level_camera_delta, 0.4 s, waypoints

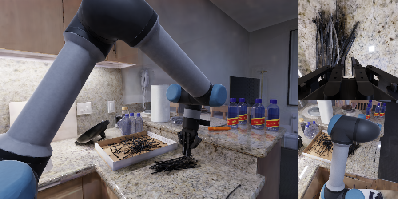R 164 287 644, -19 98 -12, 54 0 -84, 12. Camera 365, 0 7 100, 100 2 0

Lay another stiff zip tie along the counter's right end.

R489520526500502501500
